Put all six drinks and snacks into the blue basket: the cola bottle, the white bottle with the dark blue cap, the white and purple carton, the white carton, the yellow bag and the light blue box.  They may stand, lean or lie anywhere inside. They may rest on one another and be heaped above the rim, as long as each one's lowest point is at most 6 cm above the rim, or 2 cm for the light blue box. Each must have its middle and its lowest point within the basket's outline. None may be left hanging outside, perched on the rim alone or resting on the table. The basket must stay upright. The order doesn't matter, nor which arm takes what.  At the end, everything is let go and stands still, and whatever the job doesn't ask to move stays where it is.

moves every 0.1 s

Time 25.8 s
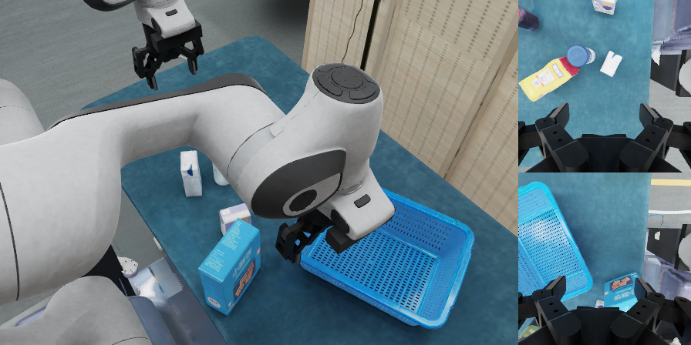C551 R524656336501600503417503444085e424574267 L454657438501600502417502444085e354574371

L500509498500497500500
L501518496499493500500
L502527494499489500500
L503528495499487500500
L503527495500485501500
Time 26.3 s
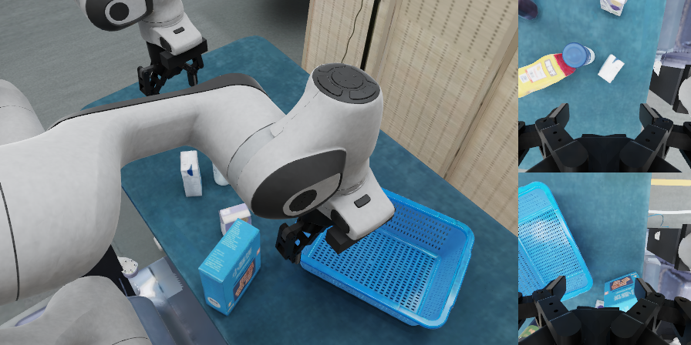C551 R524656336501600503417503444085e424574267 L454666436501600500426501433085e356573371

L503527494499483501500
L503525495500482500500
L502524496500481499500
L501522496501481500500
L502522495500482500500
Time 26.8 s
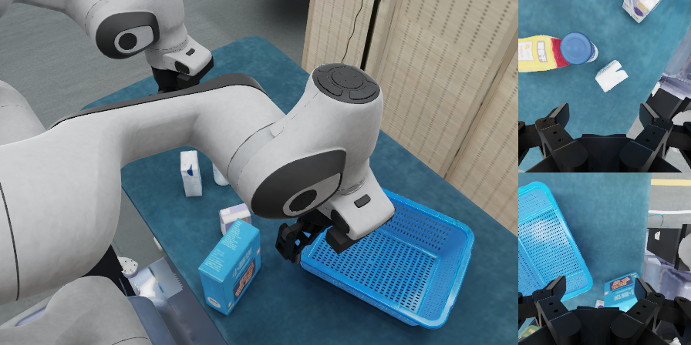C551 R524656336501600503417503444085e424574267 L454679433500600500455500411085e363571371

L503521496500482500500
L502521496500481500500
L502522496501481500500
L503523495500481500500
L502526494500482500500
